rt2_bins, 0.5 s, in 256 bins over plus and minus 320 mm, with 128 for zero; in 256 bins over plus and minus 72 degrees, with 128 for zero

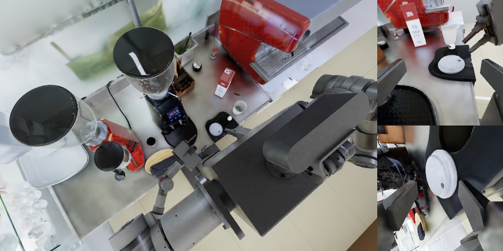R 144 -165 61, 75 40 -53, -47 -25 -85, 40. L 190 33 129, 21 -95 -21, -97 -19 -14, 79. Camera 113 182 1038, 20 -16 -97, -58 -82 1

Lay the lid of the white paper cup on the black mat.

0 124 124 133 127 128 128 0 128 128 128 128 128 128 0
